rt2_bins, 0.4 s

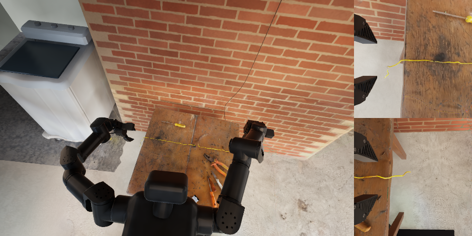R 516 -463 116, 0 0 -100, -100 8 0, 60. L 557 309 59, 29 -31 -91, -95 2 -31, 59. Camera -118 -45 1323, 56 3 -83, 9 -100 2

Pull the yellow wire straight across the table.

0 128 129 128 128 128 128 113 128 128 128 128 128 128 112
